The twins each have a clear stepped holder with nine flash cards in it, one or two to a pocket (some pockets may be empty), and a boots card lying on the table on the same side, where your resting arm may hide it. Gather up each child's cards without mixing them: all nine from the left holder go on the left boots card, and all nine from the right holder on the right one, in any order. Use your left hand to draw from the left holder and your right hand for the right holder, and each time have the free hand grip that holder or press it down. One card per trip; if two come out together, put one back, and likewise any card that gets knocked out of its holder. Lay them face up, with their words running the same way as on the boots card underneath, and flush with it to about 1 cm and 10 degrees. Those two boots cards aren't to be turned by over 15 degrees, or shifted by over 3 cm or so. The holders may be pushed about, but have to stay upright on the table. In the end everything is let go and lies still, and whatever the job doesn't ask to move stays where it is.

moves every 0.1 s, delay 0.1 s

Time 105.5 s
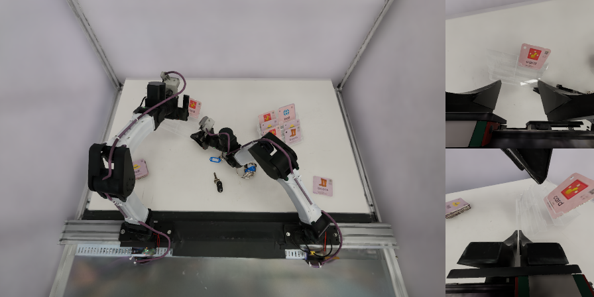C560 R460725400413505549549498587000 L446702416522564574597497475090

R498517494496499496500 L543487547520515498500
R498517494496499496500 L531494534514510498500
R498517494496499496500 L522491520511507498500
R498517494496499496500 L517486512509506498500
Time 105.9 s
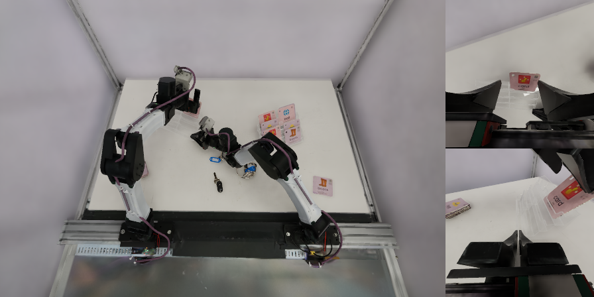C560 R460725400413505549549498587000 L457703431533552579592501461090

R498517494496499496500 L515484508508505498500
R498517494496499496500 L515485506507505498500
R498517494496499496500 L514487505506505499500
R498517494496499496500 L514488504506505499500
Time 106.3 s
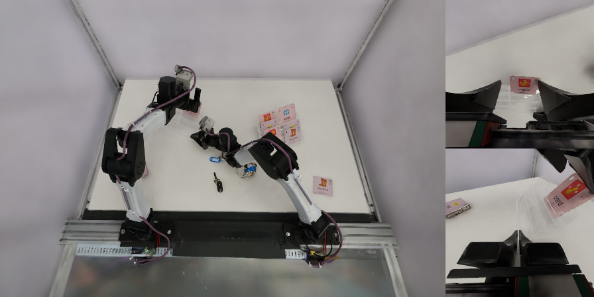C560 R460725400413505549549498587000 L458702433534549580592502460090

R498517494496499496500 L513489504505504499500
R498517494496499496500 L509493502503503499500
R498517494496499496500 L504497501
R498517494496499496500
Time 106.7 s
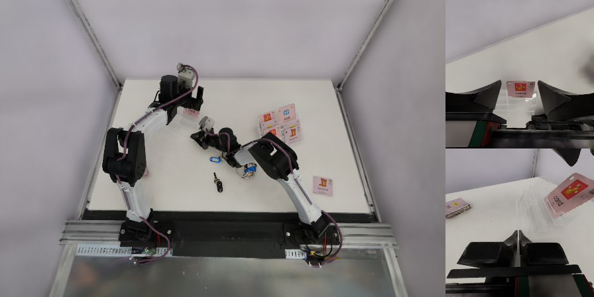C560 R460725400413505549549498587000 L462699434537545581590503457090

R498517494496499496500 L499503500
R498517494496499496500 L498503500
R498517494496499496500 L498503500
R498517494496499496500 L498501500
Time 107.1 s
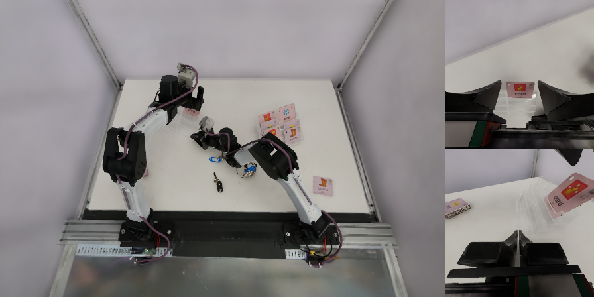C560 R460725400413505549549498587000 L462699434538545581590503456090

R498517494496499496500
R498517494496499496500
R498517494496499496500
R498517494496499496500 L498501499
R498517494496499496500
R498517494496499496500 L502504502501500500500
R498517494496499496500 L504507504502501499500
R498517494496499496500 L505510505
R498517494496499496500 L504511506
R498517494496499496500 L502512501
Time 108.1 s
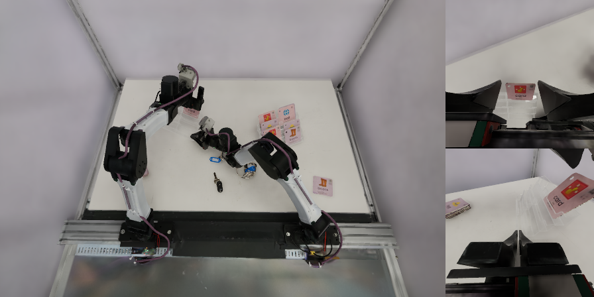C560 R460725400413505549549498587000 L462700435538544581590503456090

R498517494496499496500 L500512497
R498517494496499496500 L499512494
R498517494496499496500 L498515491
R498517494496499496500 L499512492
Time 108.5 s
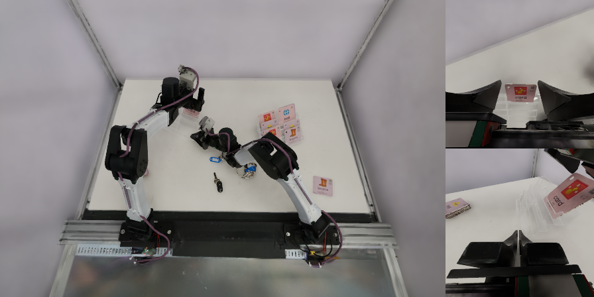C560 R460725400413505549549498587000 L463703436538543582590503456090

R498517494496499496500 L500507494
R498517494496499496500 L500503496
R498517494496499496500 L500503495
R498517494496499496500 L500504495
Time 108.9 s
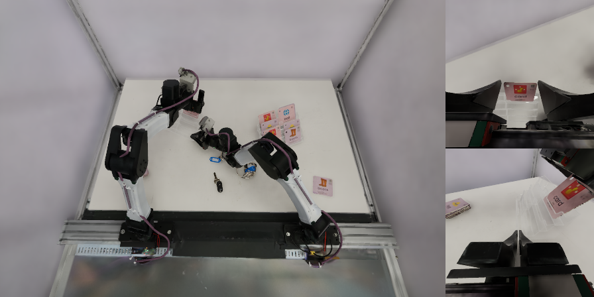C560 R460725400413505549549498587000 L463704435538543582590503456090

R498517494496499496500 L500503495
R498517494496499496500 L500499497
R498517494496499496500 L500495499
R498517494496499496500 L500494500
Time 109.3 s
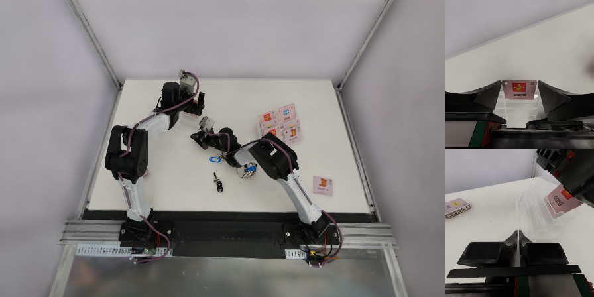C560 R460725400413505549549498587000 L463707434539544581590502456090

R498517494496499496500 L500494500
R498517494496499496500 L500494500
R498517494496499496500 L500495500
R498517494496499496500 L500495499
R498517494496499496500 L500495500501500500483
R498517494496499496500 L500496500501500500483
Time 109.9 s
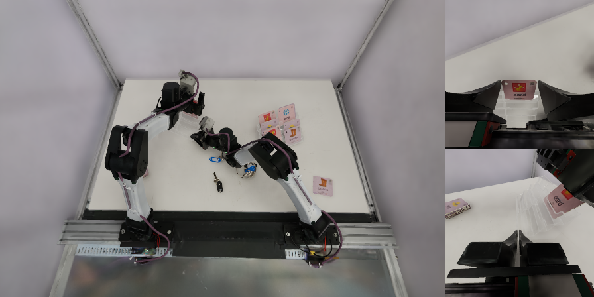C560 R460725400413505549549498587000 L463706434539544581589502455088

R498517494496499496500 L500498500500500500487
R498517494496499496500
R498517494496499496500
R498517494496499496500
R498517494496499496500 L500499500500500500506
R498517494496499496500 L500496501
R498517494496499496500 L502490504
R498517494496499496500 L503483506
R498517494496499496500 L505467509
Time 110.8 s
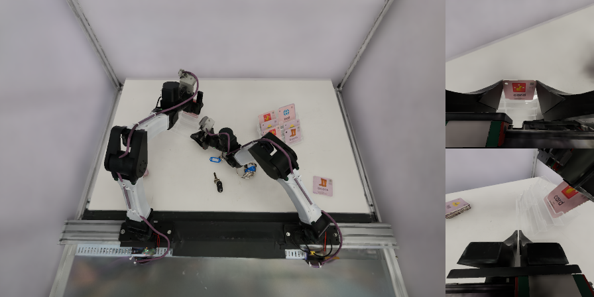C560 R460725400413505549549498587000 L463705434539543581589503455078

R498517494496499496500 L505453512
R498517494496499496500 L497441504496496500500
R498517494496499496500 L489436493491492500500
R498517494496499496500 L469461468480483501500
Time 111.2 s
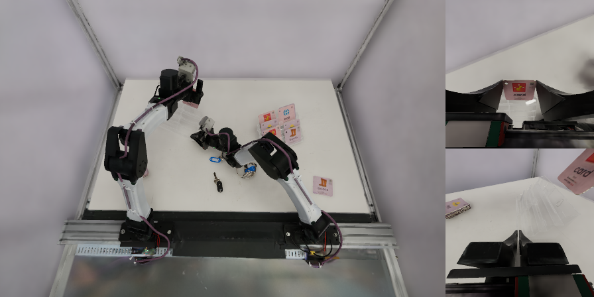C560 R460725400413505549549498587000 L463690438539541582590503456078

R498517494496499496500 L451488449471475501500
R498517494496499496500 L437522434463469501500
R498517494496499496500 L430543431459465501500
R498517494496499496500 L425553432458463502500
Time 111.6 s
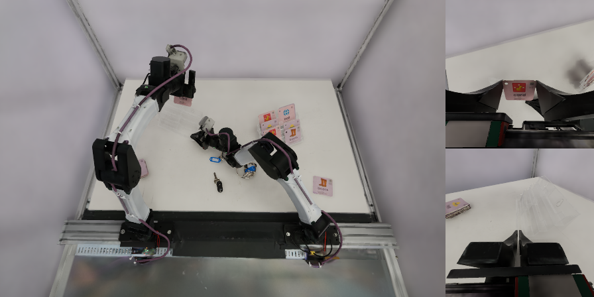C560 R460725400413505549549498587000 L454679426527555579595496471078

R498517494496499496500 L425558429458462502500
R498517494496499496500 L428559426461466502500
R498517494496499496500 L431556424465470502500
R498517494496499496500 L433552424471475502500
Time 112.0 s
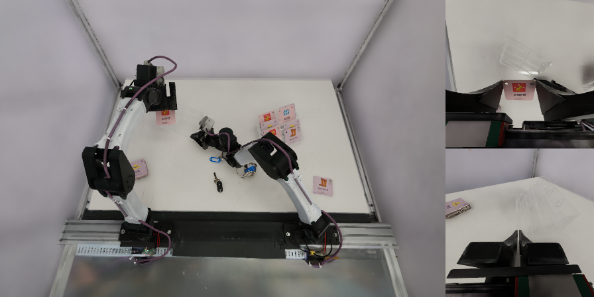C560 R460725400413505549549498587000 L434691407505579561600491504078

R498517494496499496500 L436548427477479502500
R498517494496499496500 L438546431481482502500
R498517494496499496500 L440545434482485502500
R498517494496499496500 L445544441484488502500
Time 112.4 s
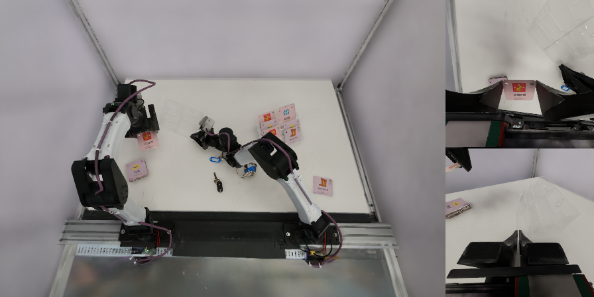C560 R460725400413505549549498587000 L417703388495589544597493524078

R498517494496499496500 L451544446485491502500
R498517494496499496500 L469545463489495501500
R498517494496499496500 L482543479493498501500
R498517494496499496500 L493536493496501501500
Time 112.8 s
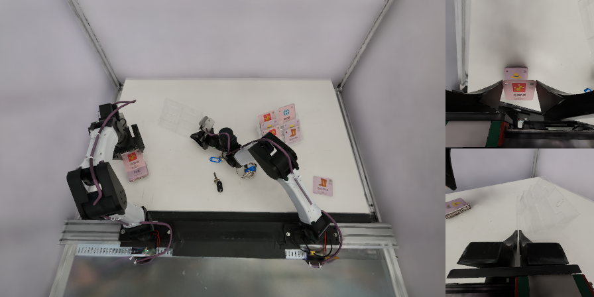C560 R460725400413505549549498587000 L401717370489595530592498539078

R498517494496499496500 L496530499
R498517494496499496500 L497524501
R498517494496499496500 L498523499496500501500
R498517494496499496500 L499521496495500500500
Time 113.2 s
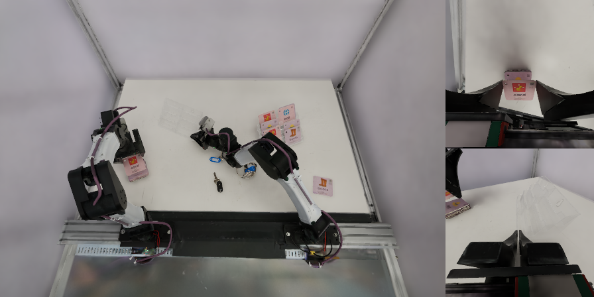C560 R460725400413505549549498587000 L400722370488594533593499538078

R498517494496499496500 L499519494494500500500
R498517494496499496500 L499517493493500499500
R498517494496499496500 L500516492493500499500
R498517494496499496500 L500516492493500499500
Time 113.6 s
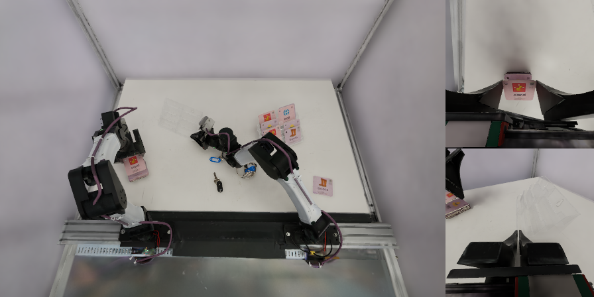C560 R460725400413505549549498587000 L400723371487593534593499537078

R498517494496499496500 L500516492493500499500
R498517494496499496500 L500514492493500499500
R498517494496499496500 L500509493495500500500
R498517494496499496500 L500503495
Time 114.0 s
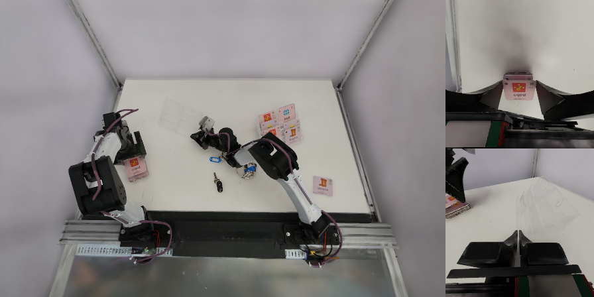C560 R460725400413505549549498587000 L400727370489595530593499537078

R498517494496499496500 L500500496
R498517494496499496500 L500500497
R498517494496499496500 L499499497
R498517494496499496500 L499499498
R498517494496499496500 L499499498
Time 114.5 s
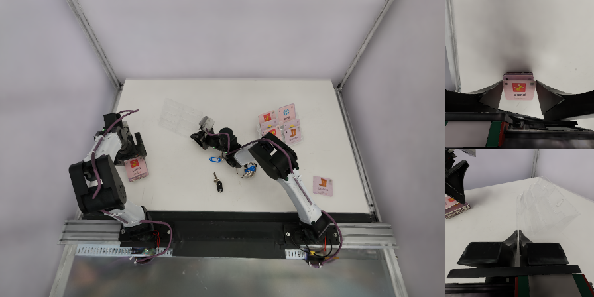C560 R460725400413505549549498587000 L400727369489595529593500537078

R498517494496499496500
R498517494496499496500
R498517494496499496500
R498517494496499496500
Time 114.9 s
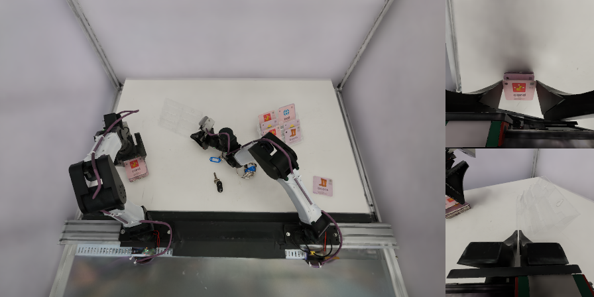C560 R460725400413505549549498587000 L400727368489595528593500537078

R498517494496499496500
R498517494496499496500
R498517494496499496500
R498517494496499496500
R499504497498499498500 L500499501501500500514
R500492500500500500500 L500499501501500500513
R500480500 L500499501501500500511
R500468500
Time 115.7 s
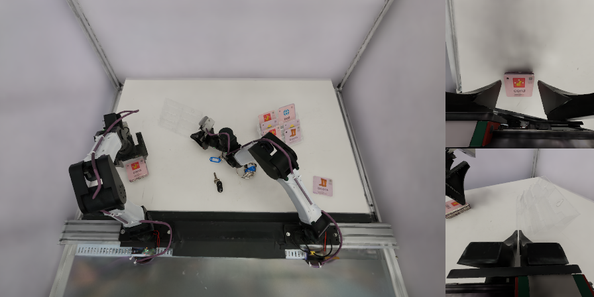C560 R460725400413505549549498587000 L400727368488595528593500537090

R508450495 L501485501
R515431490 L501472501
R535426482503501502514 L522463503506507497485
R547415478507502506509 L542457509513513495485
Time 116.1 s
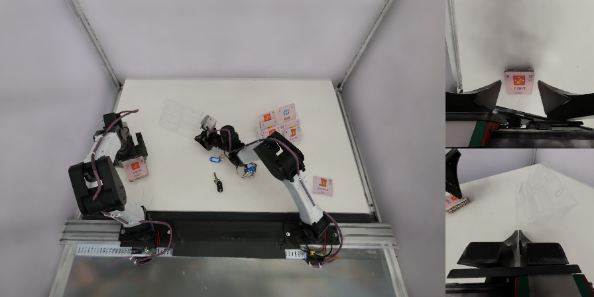C560 R467728397415521549551503586000 L400725368489596527593501537089

R554402480513505510529 L567467509518521492470
R555395486516508512520 L585478510521526489480
R555399492517510512540 L592493507520528487466
R557410495516512509526 L593497511521527485479
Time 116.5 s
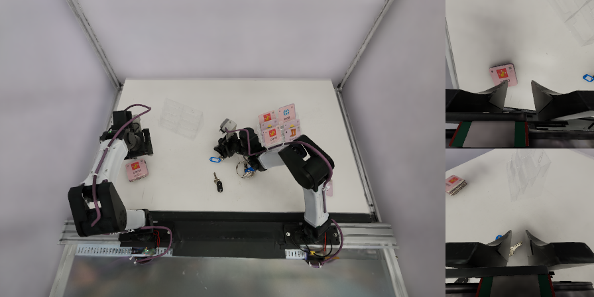C560 R491725387423535554559507580033 L417715369499590544599494516055

R560421498514514507539 L592493517524527484467
R562428498513514505523 L593488521526527484481
R563433501513514504527 L594485522528527483476
R564438503513514503513 L596482523528527483489
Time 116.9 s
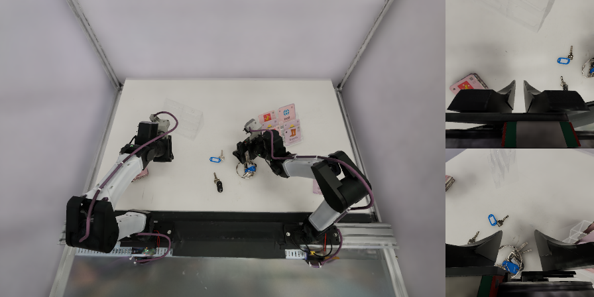C560 R516719382436543564573508568077 L444717370522580556597484483017

R565444506512514501511 L597481522528527482485
R566450508512513499500 L598479522528527482494
R565454509511511497500 L598481521528528482500
R564456510511510496500 L598481518528529482500
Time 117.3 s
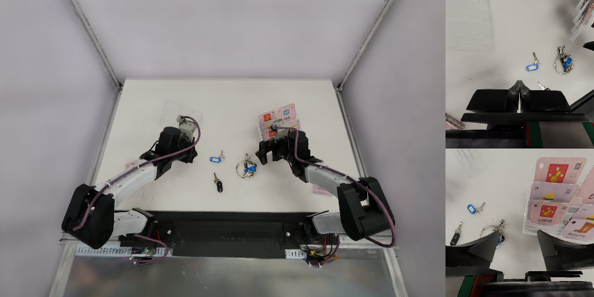C560 R542717380454552573587508549089 L470716373548562562586481453000

R554457510512506496500 L599478517529530482500
R545456513514504496500 L600474515530531482500
R529452517517500497500 L601470514531532481500
R518448523520497497500 L604462516533532480500
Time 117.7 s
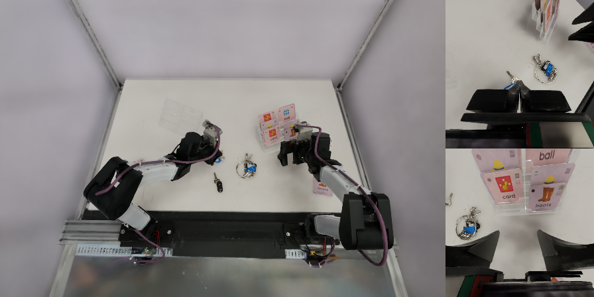C560 R565721376471563572594507532090 L496720376569547555568484428000

R505442528523494498500 L597462516531529480500
R496438532526492498500 L587469512528526482500
R492435536528492499500 L564480508521519486500
R491434538529492499500 L546489506515512489500
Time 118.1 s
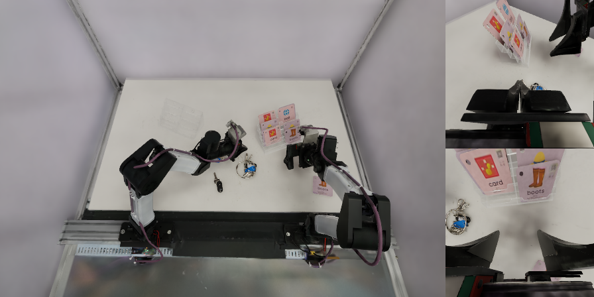C560 R570724373473568568595508529090 L522718382586527544546494412000

R491433539529493499500 L528490502510508492500
R492433539529493499500 L519487501507506493500
R493436538528494499500 L515485500506505494500
R496446533524496499500 L514485500505505494500
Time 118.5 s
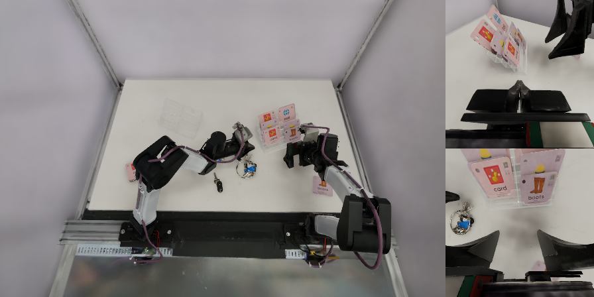C560 R569719375471563572594507532090 L528719383589521541542498409000

R497463525518497499500 L513487500505504495500
R499479517512499499500 L512488499504504495500
R500487513509500499500 L510491499504504496500
R500490510507500499500 L507496498502503498500
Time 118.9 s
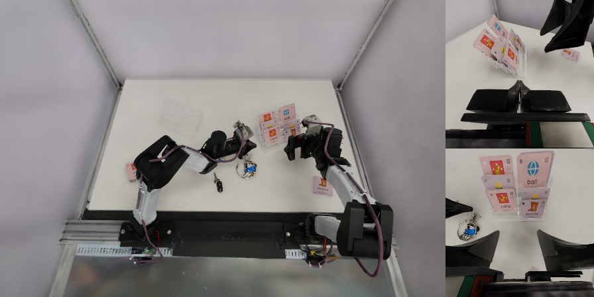C560 R568710380469553579593502536090 L530716384590517540540500408000

R500493507505500499500 L504499498
R500497504
hold
R501502500
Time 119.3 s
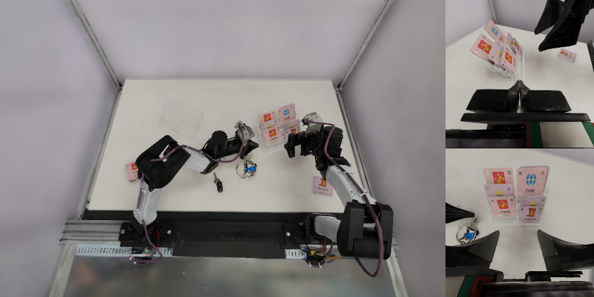C560 R568707382469548582593499536090 L532715383592515537538501407000

R501504499
R501504499
R501504499
R501504499
R501504499
R501504499
R501503499
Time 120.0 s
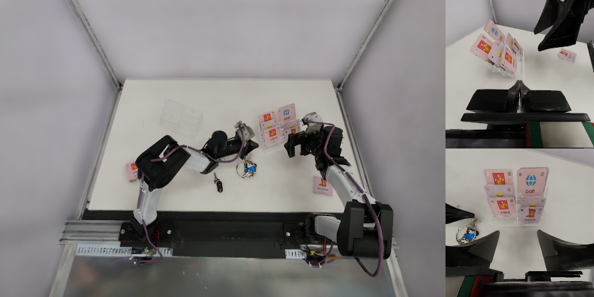C560 R568707383468548582593499536090 L532715383592515537538501407000

R501502499
R501502499
R500502499
R503501508501501500500 L507506503500500500500
R506499517502501501500 L515510505501500499500
R510496534505501501500 L525516507
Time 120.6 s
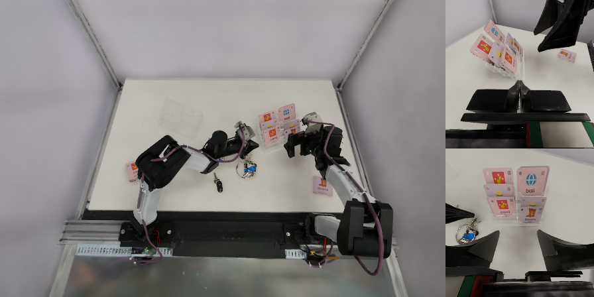C560 R568708383468549581593500536090 L533715383592515537538501407000

R515488550510501501500 L529522507502501499500
R512486557513501501500 L525518507
R509489557514501501500 L520511508503499497500
R501492543512500501500 L510502507503498497500
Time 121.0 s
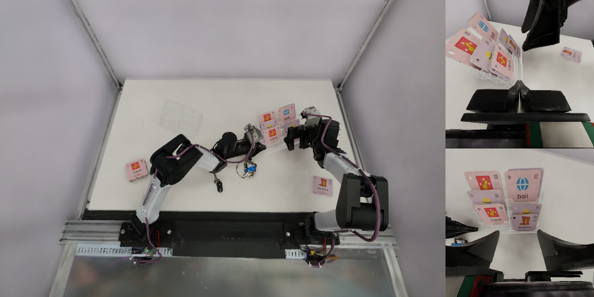C560 R570713394470549582594499535090 L541722385593516535535501406000

R499493533510500502500 L505496506503498497500
R499487522509500502500 L501495504503498497500
R499482516508500502500 L501495503502498498500
R499482512506500502500 L501496503502498498500
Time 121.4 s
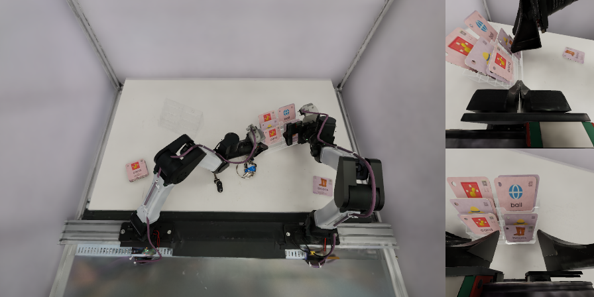C560 R571716402470546584594498535090 L543723385593515535535501406000

R498483510505500502500 L500497502502498498500
R498486508504500502500 L501497502
R498487507504500502500
R499489506503500502500
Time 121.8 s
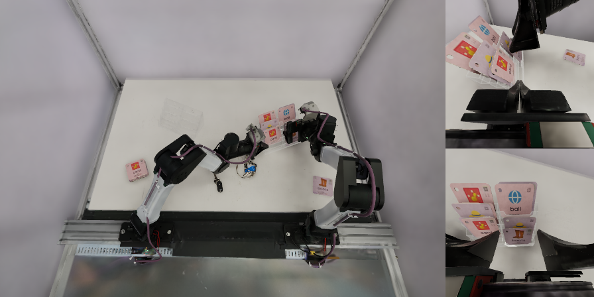C560 R571714403470543585594497535090 L543722386592512537537503407000

R499492504 L499502500
R499495502 L499502500
hold
hold
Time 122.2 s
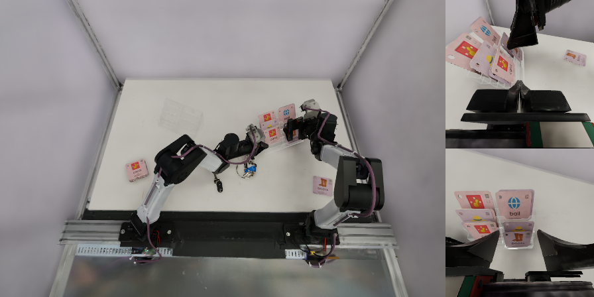C560 R571712405470541586594497534090 L543722386592512537537503407000

L499502499
hold
hold
hold
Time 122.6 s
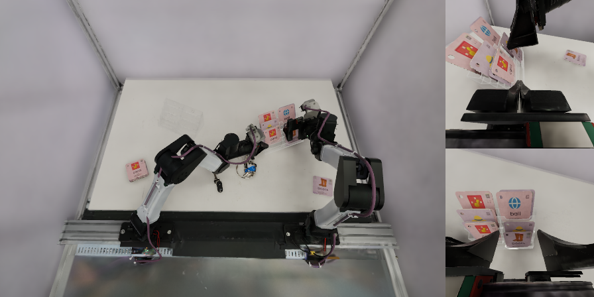C560 R571712405469541586594498535090 L543722386592512537537503407000

hold
R500503501503500501500 L499501498
R501506504506500503500 L498500496498500500500
R500509504505500502500 L498505496
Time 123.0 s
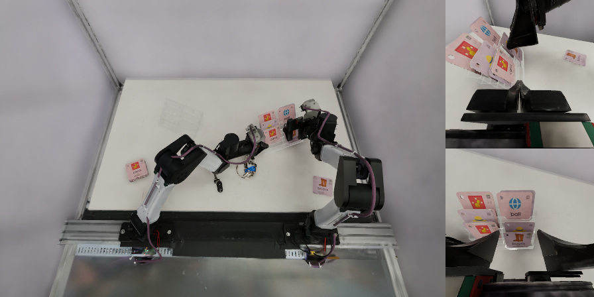C560 R570711405469539587594497535090 L543722386592512537537503407000

R500516501 L498509497
R502522494 L498513497
R504523490 L498517497
R504525488 L497525496
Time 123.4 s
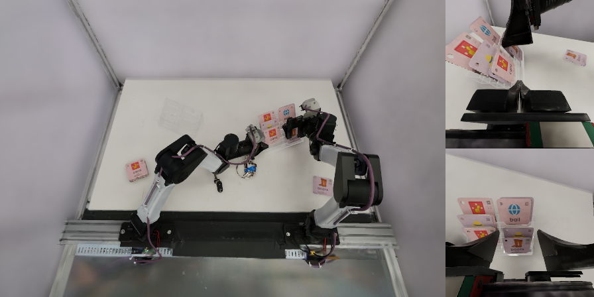C560 R570711408468534588593496536090 L543723386592511537537503407000

R505526487497501501500 L496530495
R504522489497501501500 L496523496
R504518491497501501500 L495521495498500502500
R505515492497501501500 L494521495496499504500
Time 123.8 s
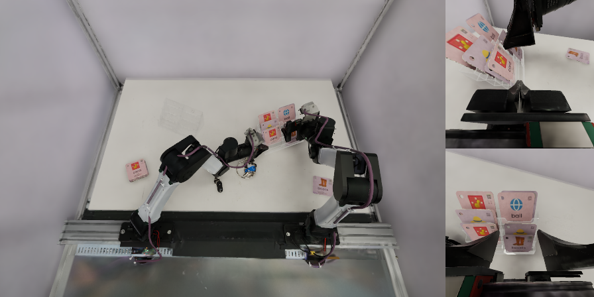C560 R569713406466534588593497537090 L544725386593507537537504407000

R505515492497502501500 L494521495495499505500
R505516492496502501500 L495521495495499505500
R505517492496502500500 L495522496494500505500
R504516493496502500500 L495521496495500505500
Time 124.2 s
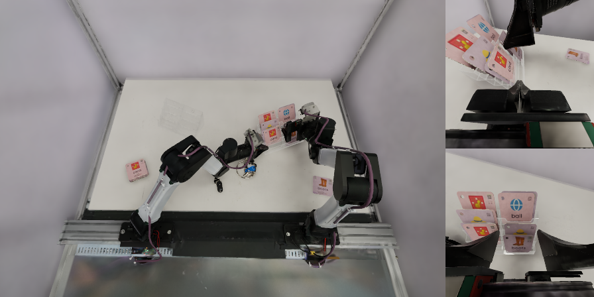C560 R569714406466533588593497537090 L544725386593506537537505407000

R503511495497501500500 L495521496495500505500
R502504498 L495520496495500505500
R502499500 L496520497495500505500
L496520498495500505500
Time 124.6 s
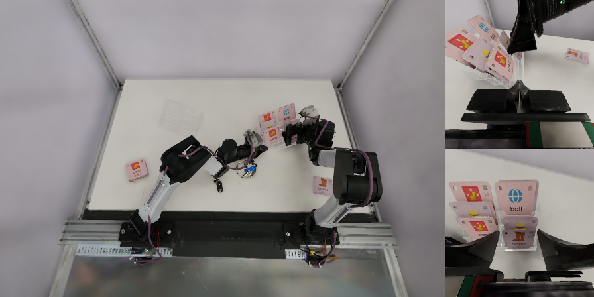C560 R570717404467536587593498536090 L543725386593506537537505407000

L496519498495500505500
L496519498495500505500
L497517498495500505500
L497517498495500505500
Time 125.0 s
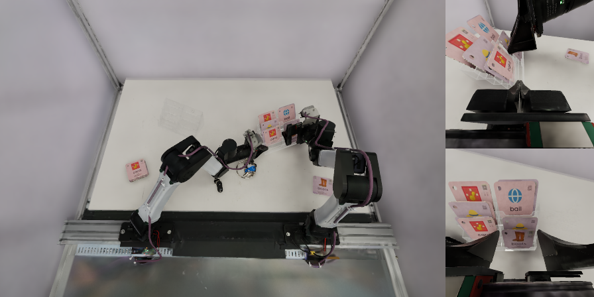C560 R570717404467536587593498536090 L543725386593506537537505407000

L497517498495500505500
L497517498495500505500
L497517498495500505500
L497517498495500505500
L497517498495500505500
L497517498495500505500
L497517498495500505500
L497517498495500505500
R500499500500500500483 L497517498495500505500
R500499500500500500483 L497517498495500505500
R500499500500500500487 L497517498495500505500
R500499500500500500495 L497517498495500505500
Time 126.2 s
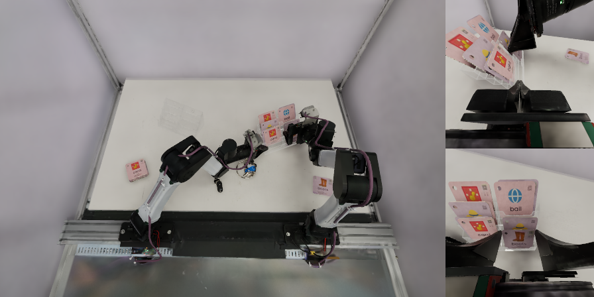C560 R570717404467536587593498536078 L543725386593506537537505407000

R500499500500501500495 L497517498495500505500
R500499500500500500495 L497517498495500505500
R500497501500500500505 L497517498495500505500
R500495501 L497517498495500505500
R499489504 L497517498495500505500
R497482507 L497517498495500505500
R496466511 L497517498495500505500
R496452514 L497517498495500505500
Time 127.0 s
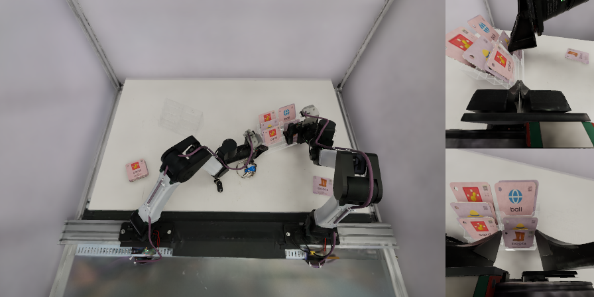C560 R570717404467537587593499536078 L543725386593506537537505407000

R501437504498503499500 L497517498495500505500
R504431492492505499500 L497517498495500505500
R513456467478512499500 L497517498495500505500
R521483447466518499500 L497517498495500505500
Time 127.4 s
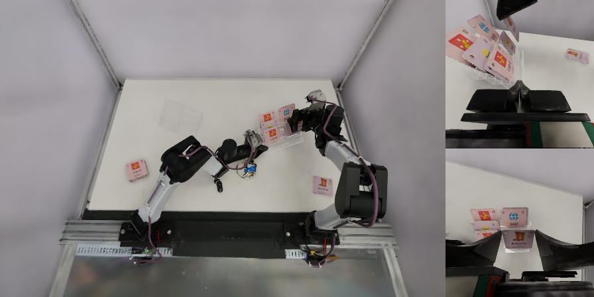C560 R572695407470536589594497533078 L543725386593506537537505407000

R528519433455523499500 L497517498495500505500
R532541426448527500500 L497517498495500505500
R535548422447528500500 L497517498495500505500
R538544417449528499500 L497517498495500505500
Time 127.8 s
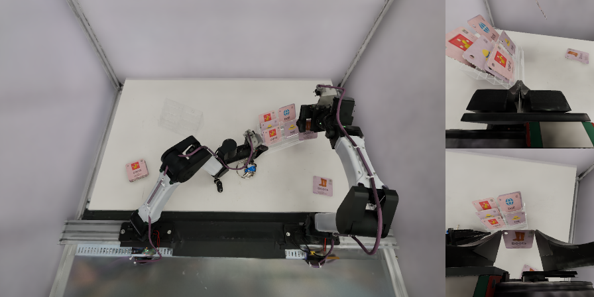C560 R578691392487562577599503515078 L543725386593506537537505407000

R539543415456525499500 L497517498495500505500
R539543414462521499500 L497517498495500505500
R533539421470516499500 L497517498495500505500
R527536428475512499500 L497517498495500505500
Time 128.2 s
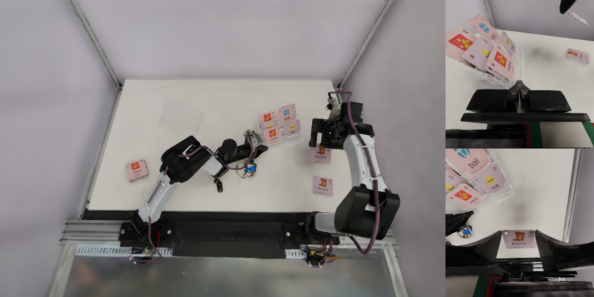C560 R591701371503587549599503489078 L543725386593506537537505407000

R518527443481507499500 L497517498495500505500
R513521458485504499500 L497517498495500505500
R507515473490501500500 L497517498495500505500
R502511483492499500500 L497517498495500505500
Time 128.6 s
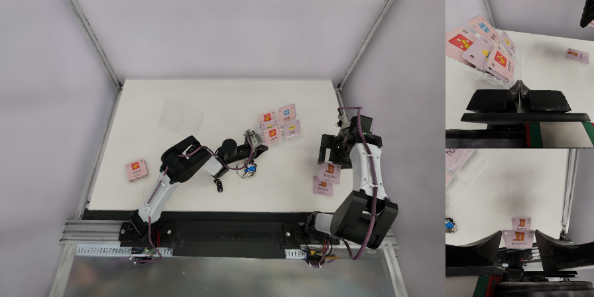C560 R598708357508593535598500478078 L543725386593506537537505407000

R499508488494498500500 L497517498495500505500
R499507491495498500500 L497517498495500505500
R499507491495499500500 L497517498495500505500
R499507491495499500500 L497517498495500505500
